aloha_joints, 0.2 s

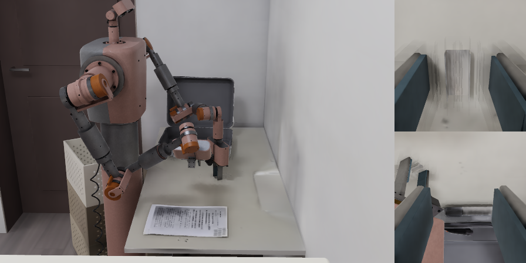R joints 111 -101 -83 -106 35 121 108, 334 -108 135, 2 67 -74, -100 3 0, 32. L joints -122 -102 156 -79 -24 102 81, 420 35 12, 1 0 -100, -49 87 -1, 33. Camera 518 -1776 879, -10 93 -34, 99 10 0
[-2.127, -1.784, 2.725, -1.377, -0.424, 1.778, 1.407, 0.43, 1.934, -1.769, -1.443, -1.850, 0.603, 2.120, 1.885, 0.41]

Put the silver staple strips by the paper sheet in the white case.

[-2.127, -1.784, 2.724, -1.377, -0.425, 1.778, 1.407, 0.00, 1.934, -1.769, -1.443, -1.850, 0.603, 2.120, 1.885, 0.41]
